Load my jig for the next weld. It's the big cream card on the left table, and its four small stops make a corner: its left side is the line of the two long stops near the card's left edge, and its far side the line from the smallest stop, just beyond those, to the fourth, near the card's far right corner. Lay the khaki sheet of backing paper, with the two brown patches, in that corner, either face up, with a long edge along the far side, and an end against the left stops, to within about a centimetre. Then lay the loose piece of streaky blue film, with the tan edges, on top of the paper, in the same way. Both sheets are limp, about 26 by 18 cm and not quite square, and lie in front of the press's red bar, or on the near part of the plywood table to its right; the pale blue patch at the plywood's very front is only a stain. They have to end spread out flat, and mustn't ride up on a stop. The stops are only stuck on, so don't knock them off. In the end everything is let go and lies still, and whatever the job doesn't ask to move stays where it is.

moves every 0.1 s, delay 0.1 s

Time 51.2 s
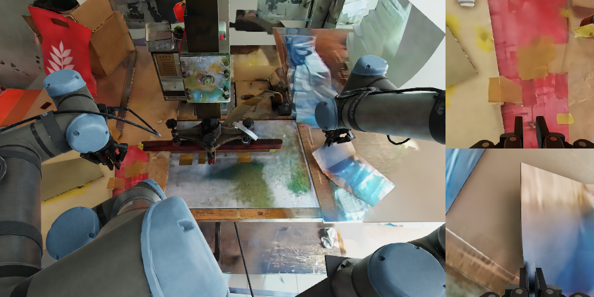C553 R591669383500600499564499423009 L414656353500600500599500514016

R465497462501472500491
R467498460501472500491
R468499458500472500491
R468500457500472500491
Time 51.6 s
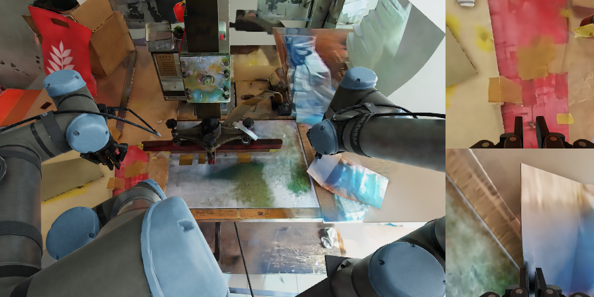C553 R579669368500600500587500450009 L414656353500600500599500514016

R469501456500472500491
R468501457500473500491
R466501458500474500491
R461502462500478500491
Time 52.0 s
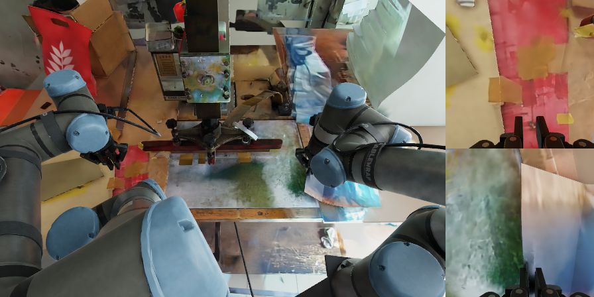C553 R567669353501600499598499482009 L414656353500600500599500514016

R458503465500480500491
R451504471500485500491
R447505474500487500491
R443507480500492501491
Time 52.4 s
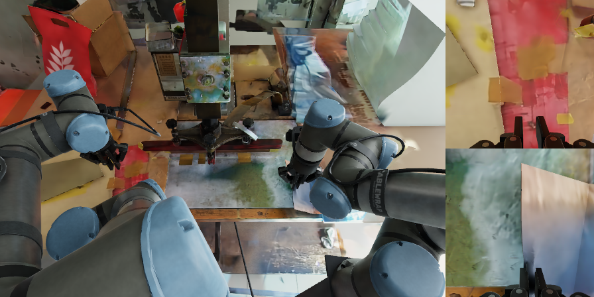C553 R550671341500600500600500503009 L414656353500600500599500514016

R443509483500494500491
R446511489500496500491
R450512491500497500491
R459513494
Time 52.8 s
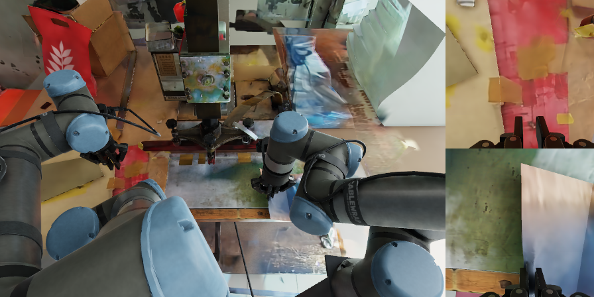C553 R531675336501600499600499510009 L414656353500600500599500514016

R463513495
R473512498
R478510499
R486507500
